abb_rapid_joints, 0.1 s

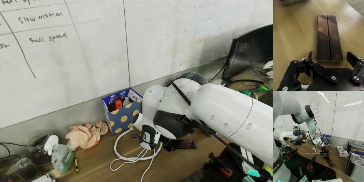R joints 20 75 -24 -93 -10 132 -35, 461 -144 13, -45 -54 -71, -77 63 0, 88. Camera 117 398 902, 64 -48 -59, -62 -78 -4
MoveAbsJ [19.9,74.5,-23.5,-92.8,-10.0,132.3,-35.0], vmax, fine, tool0;
g_MoveTo 88.0;

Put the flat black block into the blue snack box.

MoveAbsJ [19.9,74.5,-23.5,-92.8,-10.0,132.3,-34.9], vmax, fine, tool0;
g_MoveTo 48.2;
